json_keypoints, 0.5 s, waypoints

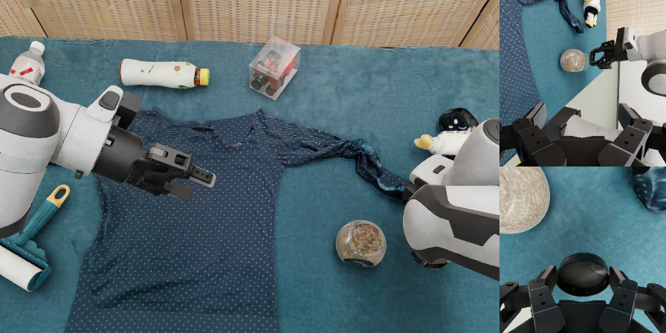R 329 -388 71, -18 -5 -98, 68 -73 -9, 61. L 338 35 243, -12 -87 -48, -7 -48 88, 85. Camera 87 -69 867, 43 4 -90, 9 -100 0
{"right": {"points": [350.6, -381.8, 188.9, 301.3, -358.6, 74.6, 356.1, -417.7, 67.6]}, "left": {"points": [352.0, 139.1, 300.3, 334.3, 9.9, 288.5, 341.3, 59.9, 196.6]}}

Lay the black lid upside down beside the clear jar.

{"right": {"points": [371.5, -375.2, 138.5, 321.1, -387.8, 28.4, 345.8, -420.5, 28.4]}, "left": {"points": [349.3, 208.1, 326.5, 331.3, 81.4, 299.1, 339.4, 141.8, 214.1]}}
